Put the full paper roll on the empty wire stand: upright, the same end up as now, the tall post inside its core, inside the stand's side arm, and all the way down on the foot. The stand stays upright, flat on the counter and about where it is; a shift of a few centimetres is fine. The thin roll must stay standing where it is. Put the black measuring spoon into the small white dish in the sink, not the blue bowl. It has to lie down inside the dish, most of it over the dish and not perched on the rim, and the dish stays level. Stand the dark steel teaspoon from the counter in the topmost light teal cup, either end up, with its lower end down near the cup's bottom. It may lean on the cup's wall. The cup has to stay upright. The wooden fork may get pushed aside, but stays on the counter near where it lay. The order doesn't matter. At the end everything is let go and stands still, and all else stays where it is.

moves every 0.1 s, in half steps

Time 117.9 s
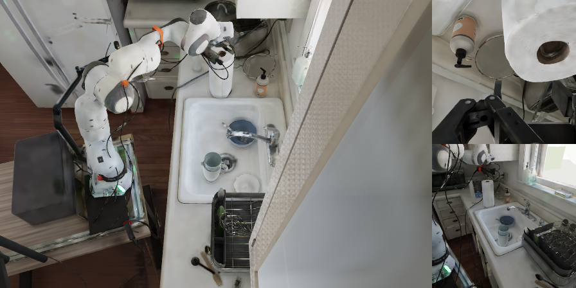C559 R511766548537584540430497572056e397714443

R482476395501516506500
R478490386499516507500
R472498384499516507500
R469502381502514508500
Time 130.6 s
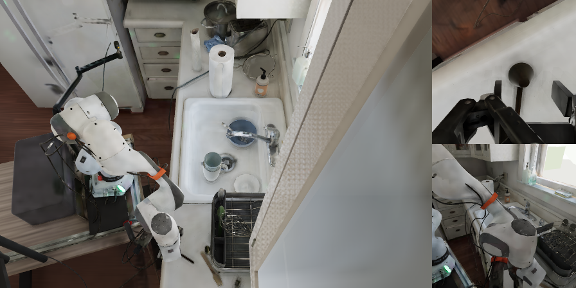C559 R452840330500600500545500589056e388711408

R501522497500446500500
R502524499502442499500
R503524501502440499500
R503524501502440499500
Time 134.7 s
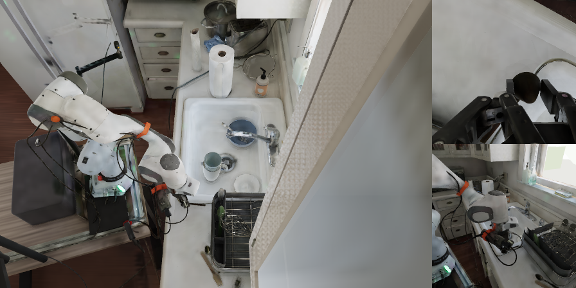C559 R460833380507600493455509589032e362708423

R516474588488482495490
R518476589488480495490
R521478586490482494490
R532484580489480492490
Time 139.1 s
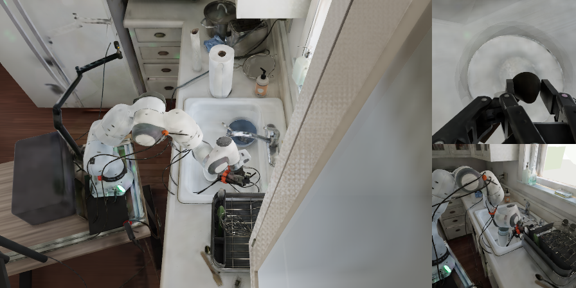C559 R530879422529594484411533532032e434737426

R504502496
hold
hold
R496500497
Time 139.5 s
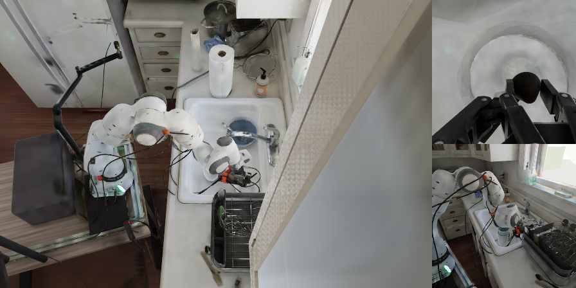C559 R531879422529594483411534532032e434738426

R496498497
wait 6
R500510500
R501520502
R503528501
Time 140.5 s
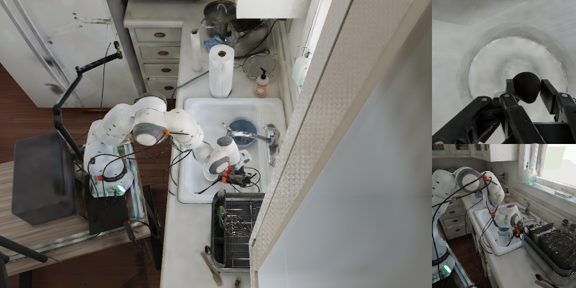C559 R530880422529594482411533532032e434738426

R503528501
R505528502
R510526502
R511526504
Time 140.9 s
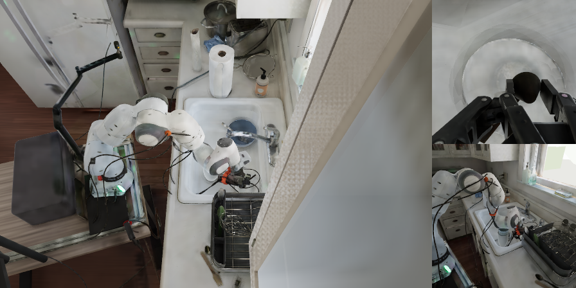C559 R530883421528594482411532532032e436740427

R511528504
R511530504
R511526504
R511520504
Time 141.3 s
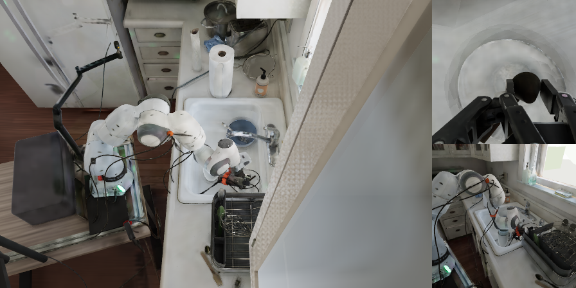C559 R530885421527594481411532532032e437741427

R511514504
R511510504504498496514
R512508505504498496512
R508508503503498496512
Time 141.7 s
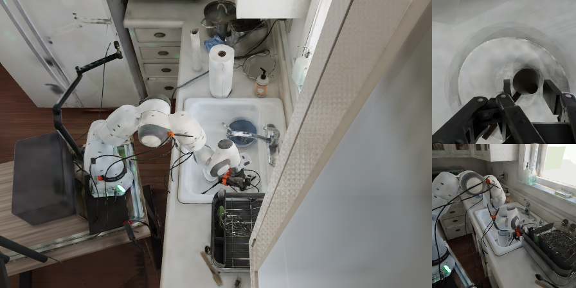C559 R531886422528594482411533532041e438742427

R505506502502500499506
R503504501
hold
hold
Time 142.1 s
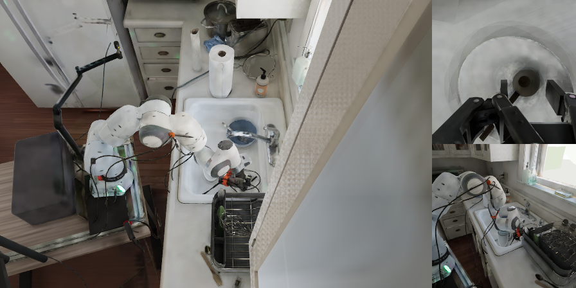C559 R531887422529594483411533532044e438743427

hold
hold
hold
hold
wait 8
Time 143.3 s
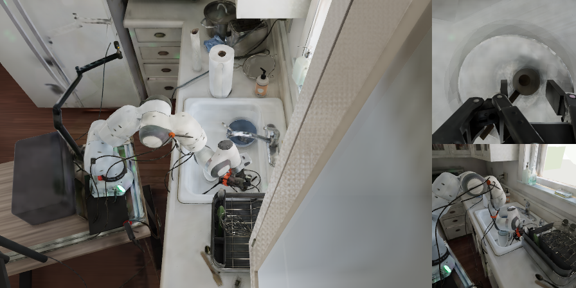C559 R531887422529594483411533532044e438743427

hold
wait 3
R495472498
R490444498
R482408496
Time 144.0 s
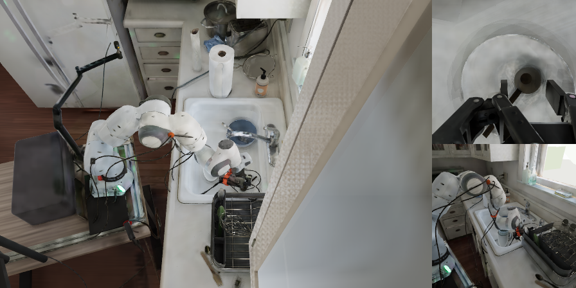C559 R532885422529594483412533533044e437741426

R473378491
R460358487
R449348483
R433356478499496503494
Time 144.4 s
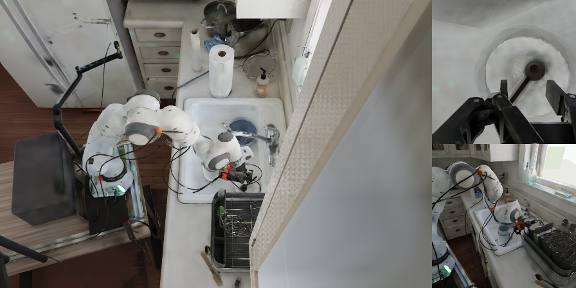C559 R531866420529594483412534534043e427730423

R419366474499496503494
R395384466509506509494
R379398460519514515500
R375418458522518516500
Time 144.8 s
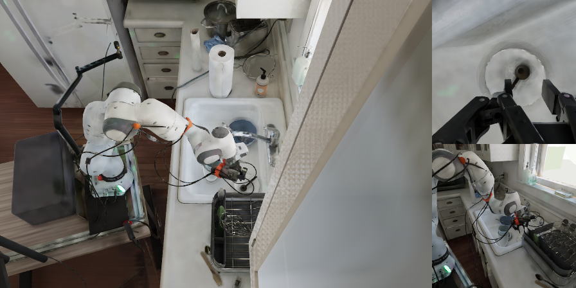C559 R520850416524596487413527541035e412719421

R380432458521516514500
R389446462517514512500
R393454467517514512500
R398454467516514510500
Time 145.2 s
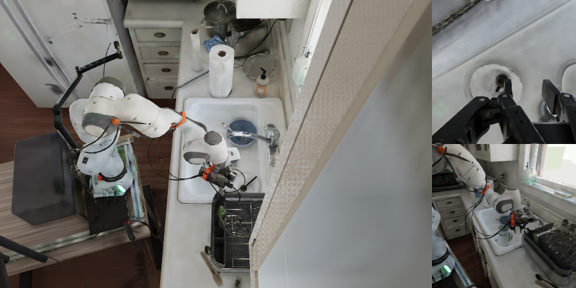C559 R506842410516599495416516553035e399712420

R402454467516514510500
R403452464516516510493
R404452461516516510493
R407452458518516509500
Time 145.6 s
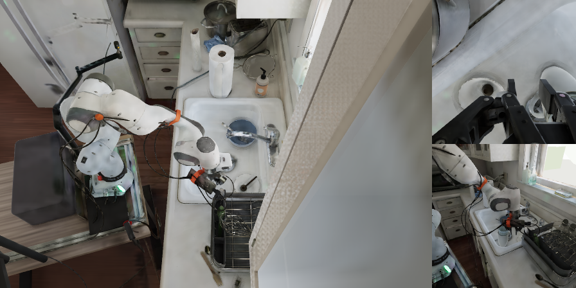C559 R493836406509600503421505562028e388709422

R409454450518518509500
R413456443520520508500
R418460441521520510500
R430466432518522504500
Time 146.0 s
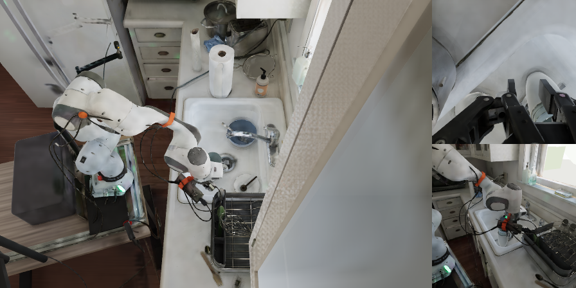C559 R481831398503599512429494570028e380708423

R441472423518526500500
R450478420515526495500
R464486411511528490500
R477494406507528483500
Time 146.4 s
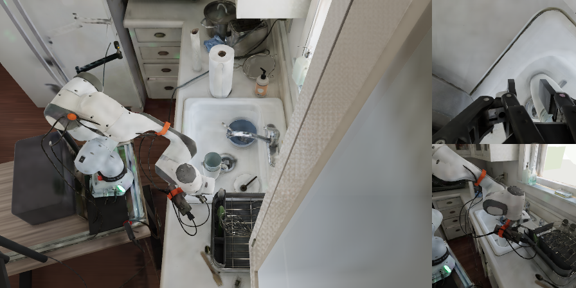C559 R475828386507598519440489579028e376707422

R486498406503528480500
R500506403500528478500
R509510399498526479500
R516516400498524479500
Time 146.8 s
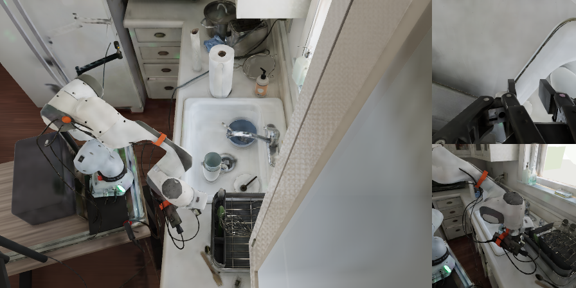C559 R474827373519596519451492587028e376708420

R523522394499524480500
R526526388497526481500
R530526386498526483500
R532526383496524484500
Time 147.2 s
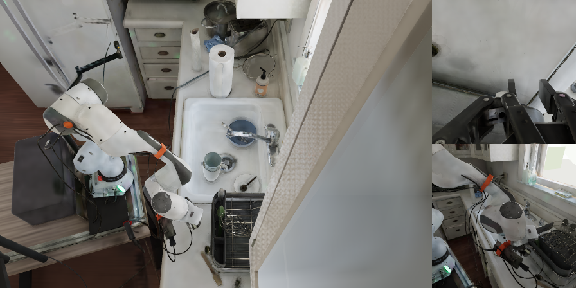C559 R476830361530594517463495593028e380708416

R533526380496524484500
R532528381496524484500
R530532382496524484500
R528534387495522485500
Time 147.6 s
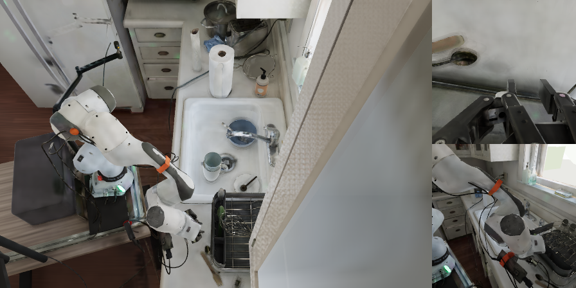C559 R480832348540591514475496597028e386710411

R524534398494520488500
R521532409493518490500
R516526425495512494500
R511524434493510495500
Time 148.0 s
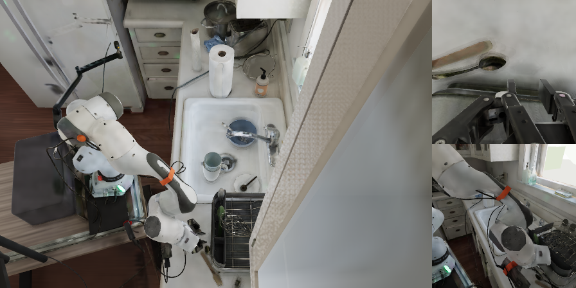C559 R483836339546588511483496598028e392712407

R509520439494508496500
R508518444494508496500
R505518448494508496500
R503518449492506497500
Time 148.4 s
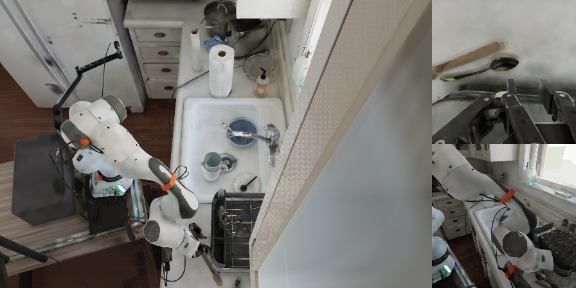C559 R485837336548587510487496599028e395714405

R501518450492506497500
R501518450492506497500
R502516454492506497500
R500514460493504499500
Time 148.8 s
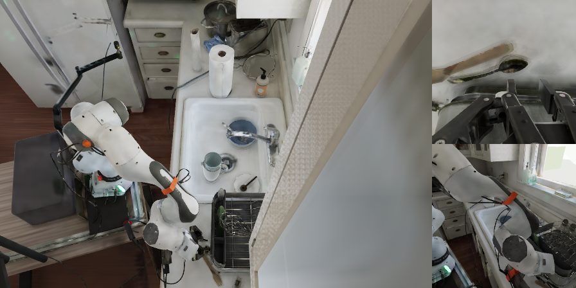C559 R485838333550586509489496599028e396714403

R498512465492502502500
R497510468492502502500
R498508470492502502500
R496508471492502502500
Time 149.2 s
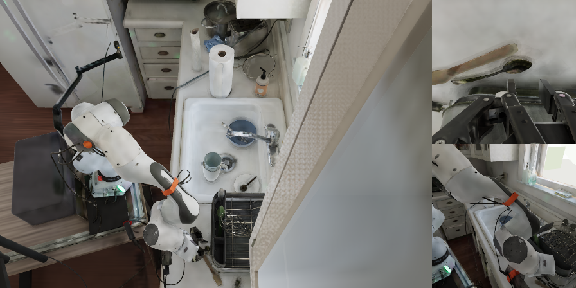C559 R485839331550586507490497599028e397715403

R496508475494500501500
R497506481
R499504489
R500500496
